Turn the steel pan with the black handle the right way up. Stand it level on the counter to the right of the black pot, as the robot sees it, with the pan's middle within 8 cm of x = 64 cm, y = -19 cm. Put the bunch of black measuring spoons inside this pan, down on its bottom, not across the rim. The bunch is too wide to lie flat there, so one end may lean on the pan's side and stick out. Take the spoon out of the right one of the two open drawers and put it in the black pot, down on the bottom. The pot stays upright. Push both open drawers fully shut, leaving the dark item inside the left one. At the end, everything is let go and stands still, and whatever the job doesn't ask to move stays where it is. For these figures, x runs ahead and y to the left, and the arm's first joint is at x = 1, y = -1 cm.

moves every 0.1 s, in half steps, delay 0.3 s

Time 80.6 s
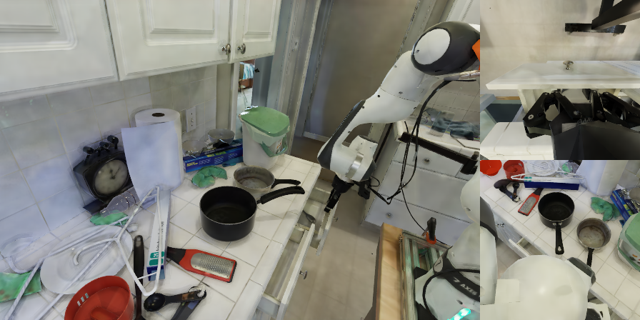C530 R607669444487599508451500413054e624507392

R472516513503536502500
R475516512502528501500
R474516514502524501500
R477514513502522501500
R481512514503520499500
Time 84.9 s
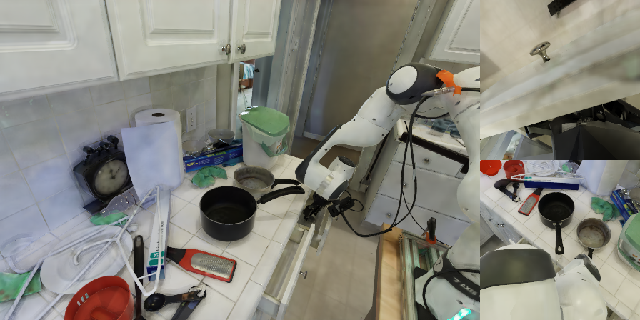C530 R594690450487598518418500443054e626533407

R501502506
R502504504500496500460
R503504502500498500460
R504502501500498500460
R503502499500500500460
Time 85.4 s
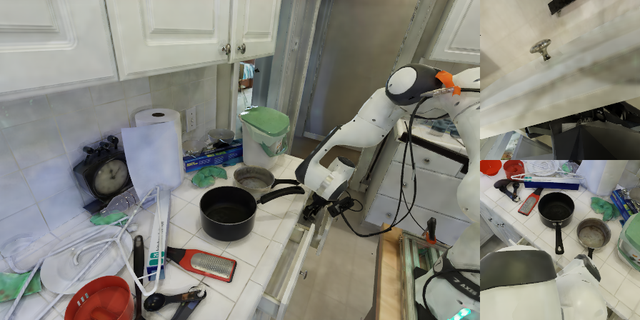C530 R594690451487597519418500442052e626533407

R503500499500500500467
R501500498500500500467
R499500497500500500467
hold
hold
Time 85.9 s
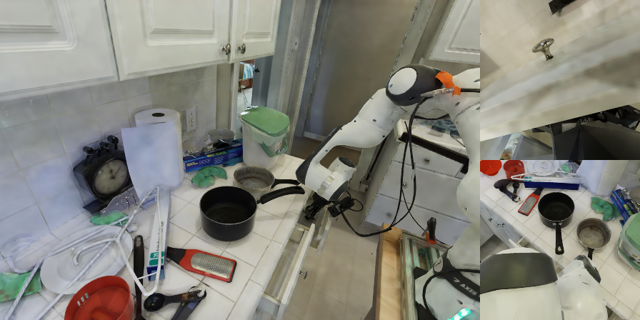C530 R594690452487597519419500442033e627533407

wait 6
R501480496497500508490
R503458495496498517490
R503436495496498524490
R511420495496498528490
R514408490491504525490
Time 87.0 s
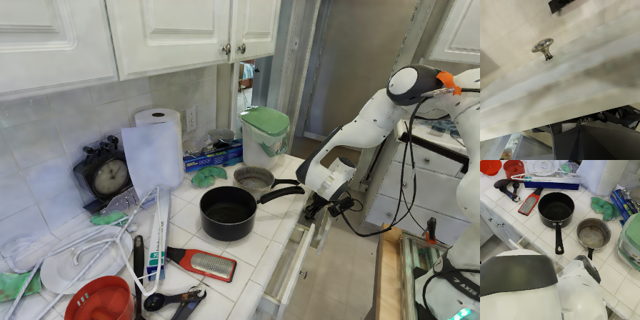C530 R594690451485597519419499442033e629533407

R516406484484506521490
R516404477477512513490
R513402473468520508490
R515410474467532502490
R516418477469542496490
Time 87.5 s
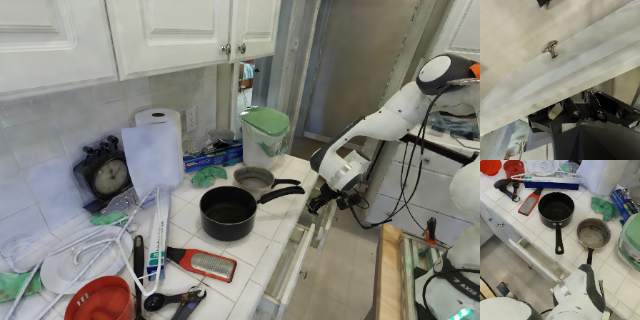C530 R596681452471594516418484445033e643526404

R512432479474548495490
R509446479477552494490
R507454483477552494490
R507458483477554494490
R508450484479552496490
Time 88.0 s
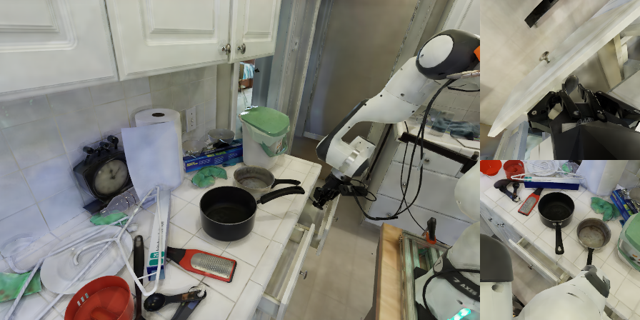C530 R599671450472596505409475466033e632512396

R508438484482548498490
R503420488487538498490
R499406490490530501490
R494390487492526502490
R492380483493522503490
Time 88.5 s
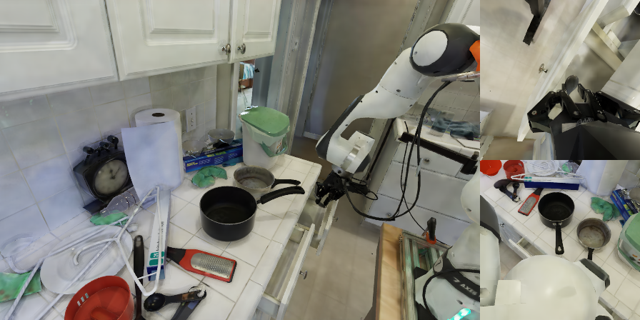C530 R601667448477597502403477498033e624507391

R479356474496516502490
R466338465497510501490
R467368463499506502490
R450368452500504500490
R439368443499504497490
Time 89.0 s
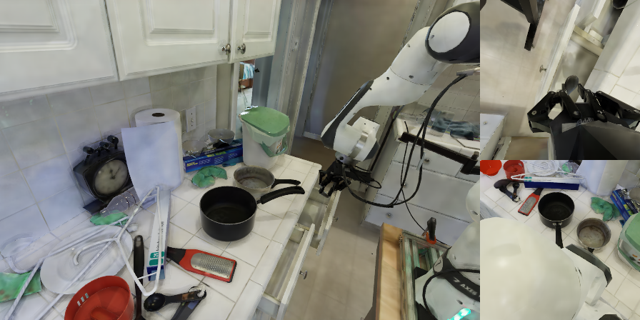C530 R601652449479598502403479512033e622497381

R425360436500504493490
R416350432503504492490
R438382442
R438388437502504497490
R436392433501504496490
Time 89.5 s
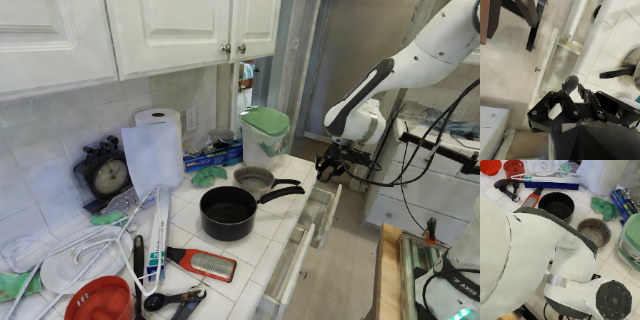C530 R591631444483599504402483512033e624486363

R426404434500504493490
R418414431502504494490
R420428432502504494490
R444448446
R445462449
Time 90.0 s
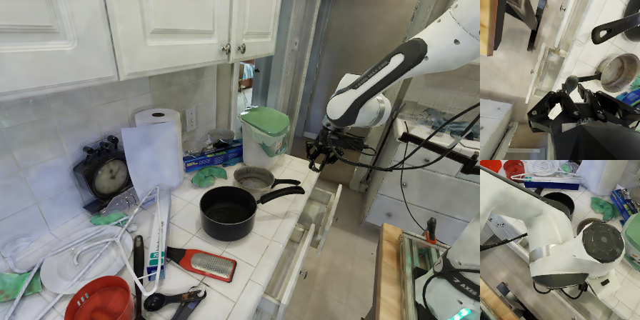C530 R578614436488599507401487512033e628480348

R441470448499504494490
R428474442499502494490
R438474452
R435476454499502494490
R431480456499504494490
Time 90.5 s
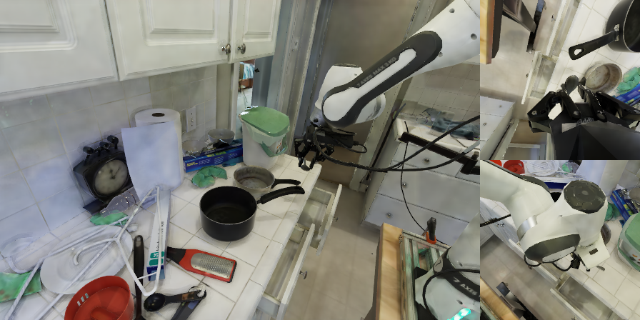C530 R565609428491599509401490512033e628479342

R421484452499504494490
R432486462499504494490
R429490462499504494490
R426492463499504494490
R416494456499504494490
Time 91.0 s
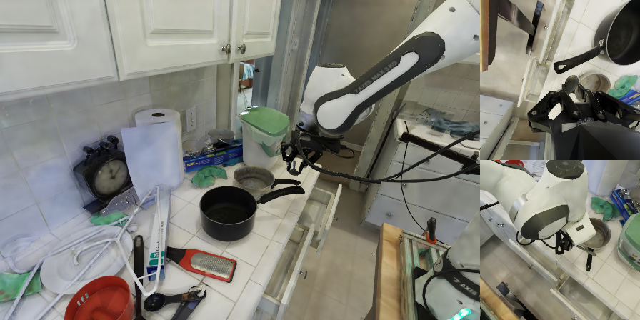C530 R553608419494599510401492511033e626479341

R431494466497504493490
R428494464497504493490
R425494465498504492490
R415494458500504493490
R430494465500504493490
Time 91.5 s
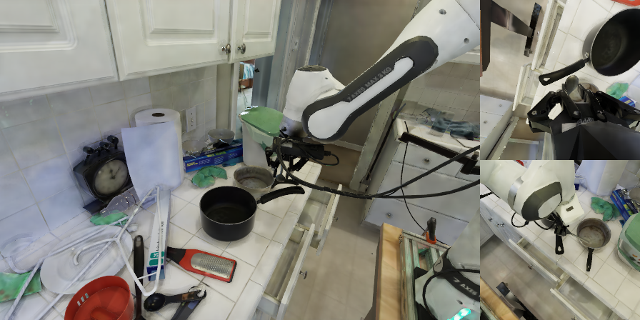C530 R540609411496599511401494511033e622480343

R426494463500504493490
R423496463500504493490
R415496458500504493490
R431494466499504494490
R427496466499504494490
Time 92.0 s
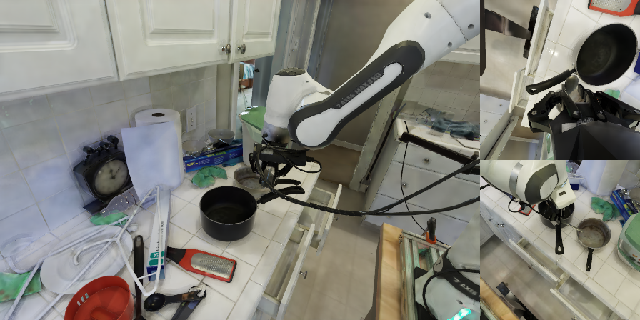C530 R528611404498599512401497511033e616482346

R425496465499504494490
R418498460499504494490
R430496465499504494490
R436496470499504494490
R445496475501506496490
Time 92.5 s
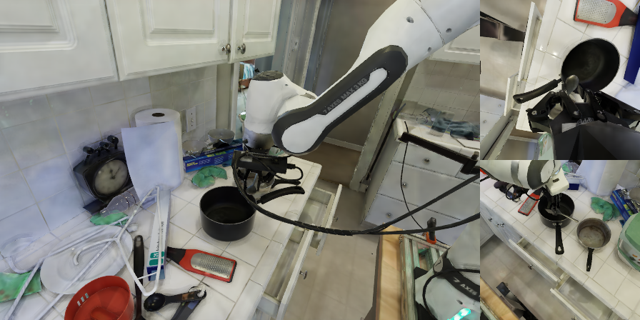C530 R515612397499599513401498510033e609485350

R450494478501506496490
R456492480
R462490482
R468488486
R473488487
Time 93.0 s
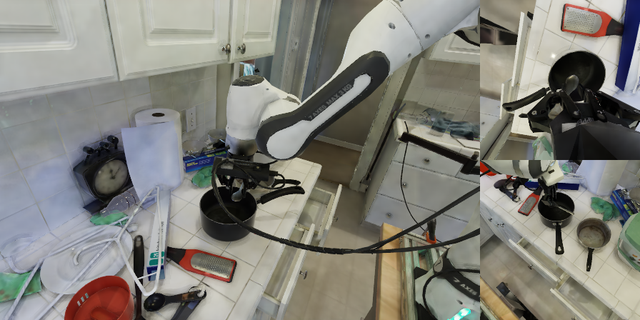C530 R505614391500599513401499511033e603488352

R474488488
R476488486
R476488486
R481488489
R487486491
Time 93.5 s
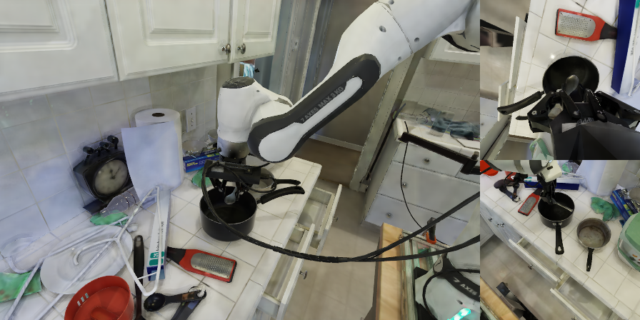C530 R500615389500599512401499511033e600490353

R492486494
R493484496
R495484497
R496484495
R495486497
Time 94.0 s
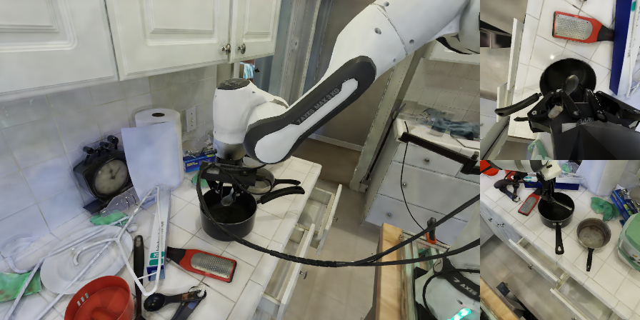C530 R498615388500599512401499511033e598491353

R497490498
R498494499
hold
hold
hold
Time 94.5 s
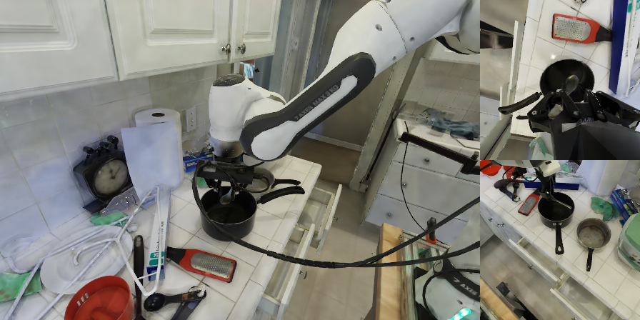C530 R498613387502599513401500513033e598491353

hold
hold
hold
hold
R501532498
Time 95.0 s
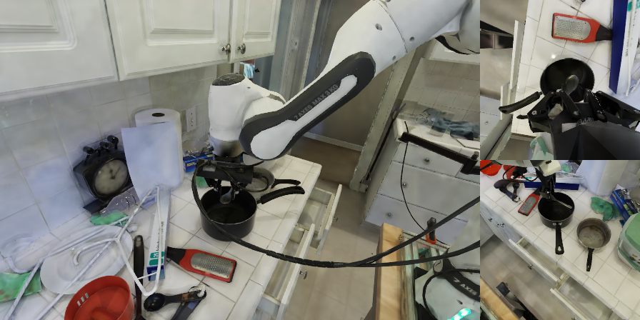C530 R498613388502599513401501513033e598491353

R504562498
R502588497
R500578500
R497578501
R496568502
R496560502501498506490
R494552501501498506490
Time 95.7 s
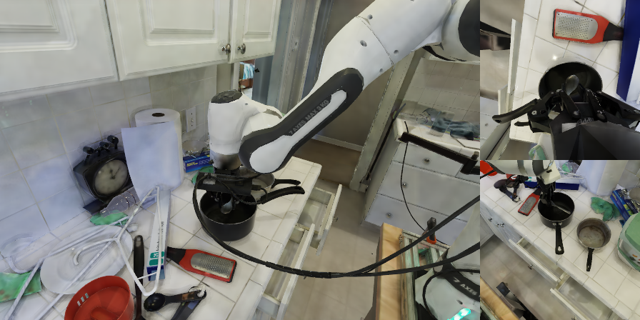C530 R499624387504599512401503513033e594495355

R494544501502498504490
R494532501504498505490
R494526501504498505490
R493522500503498507490
R494520501
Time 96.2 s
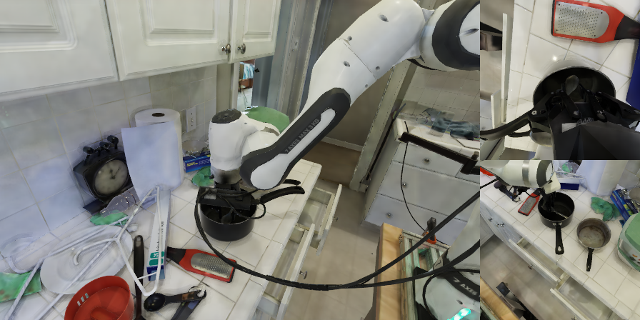C530 R499634387504599511401503513033e590499358

R494520501
R496522502
R494520501
R494514501
R494508501
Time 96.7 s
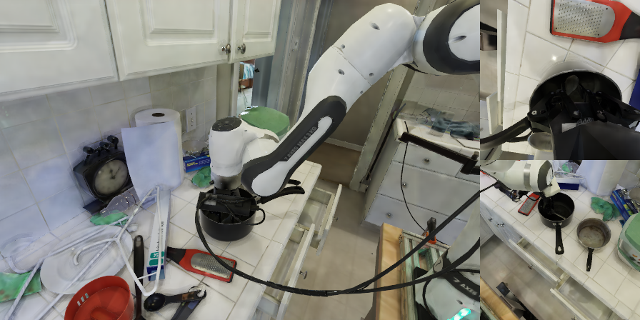C530 R499638387504599511401502513033e588501359

R494502501
R493500503
R497500501
R500502500
hold
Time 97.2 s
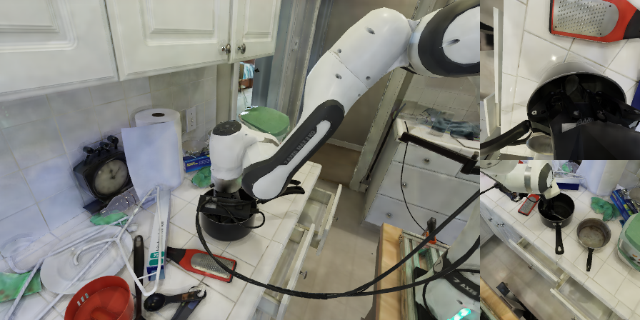C530 R498640387503599512401501512033e587502359

R504502498
R504500498
hold
hold
hold
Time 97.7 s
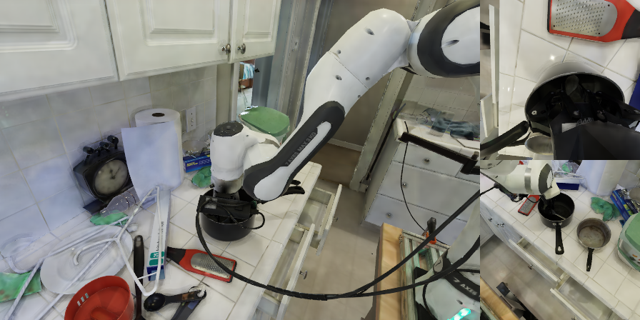C530 R498640387501599512401500512033e587502360

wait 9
R502498501500500500514
R503498499501500498512
R503498499501500498512
R503500499499500497506
hold
hold
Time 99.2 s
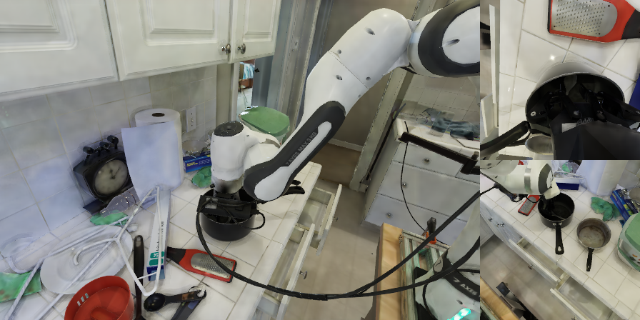C530 R498640387501599513401500512042e587502360

hold
hold
hold
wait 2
R494456494
R493412488
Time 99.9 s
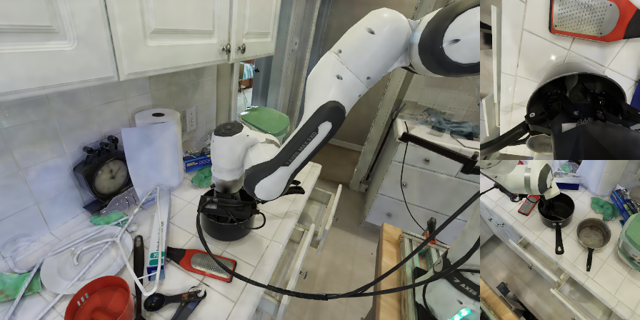C530 R499640387502599513401501512045e587501359

R492374483
R495350482499500502500
R492374461496510502507
R488408442493520503507
R488448439493520503505
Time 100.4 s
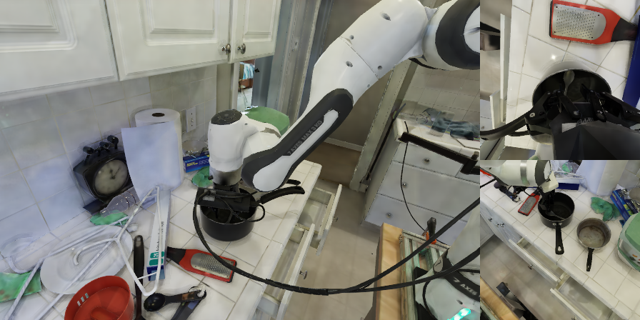C530 R497630386503599513401501513045e590498357

R481484427492528504508
R475504418491536503508
R477510430491532503506
R473516425491534503506
R468520421491536503506
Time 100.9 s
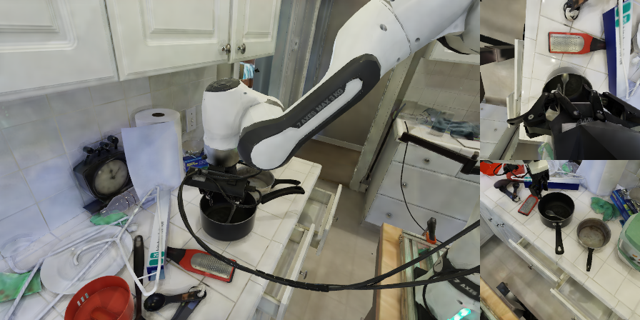C530 R495614376502599511403499525057e597491350

R468522426491534503505
R464530421491534503500
R458536419492534504500
R454540417492534504500
R451546415491532506500
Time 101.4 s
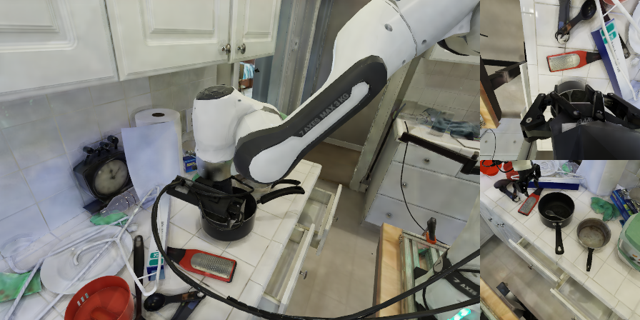C530 R493615362503600508410499543066e595492347

R447552417491530506500
R447552424491528506500
R453544445491522506500
R456540454493520507500
R458536462493518507500
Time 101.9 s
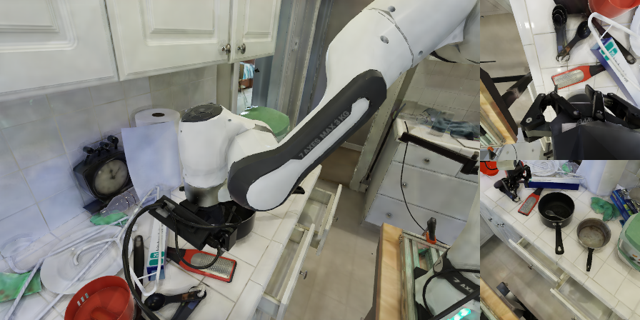C530 R489621346503600505419500559066e590494344

R461532465494516506500
R462530467494514506500
R464528471494512506500
R465526477496510507500
R467524481496510507500
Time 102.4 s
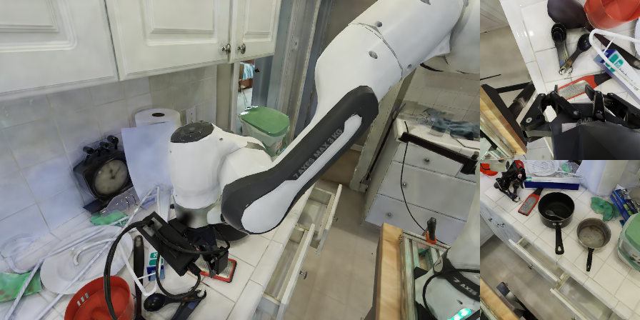C530 R486626338503600503426500567066e585498343

R469522482497510505500
R469522482497510505500
R469522482497508505500
R471520486497508505500
R472518491497506505500e483514486
